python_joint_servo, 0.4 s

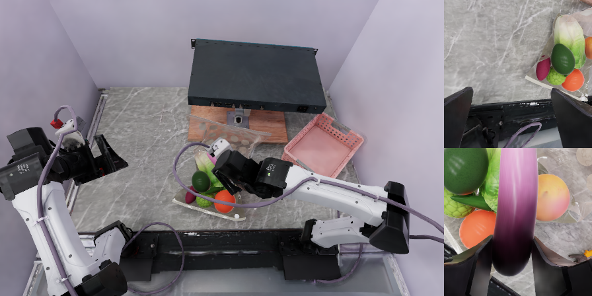R joints 65 76 62 -42 21 13, 181 -43 168, 55 33 -77, 66 -73 16, 41. L joints 30 52 70 -78 33 6, 175 304 260, 64 -27 -72, 11 -90 43, 88. Camera -122 9 855, 52 -3 -86, -2 -100 2
right.servo_j([1.134, 1.335, 1.087, -0.727, 0.364, 0.224])
right.gripper.move(0.041)
left.servo_j([0.531, 0.908, 1.221, -1.368, 0.584, 0.101])
left.gripper.move(0.088)

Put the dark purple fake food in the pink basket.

right.servo_j([1.133, 1.334, 1.085, -0.730, 0.379, 0.229])
right.gripper.move(0.000)
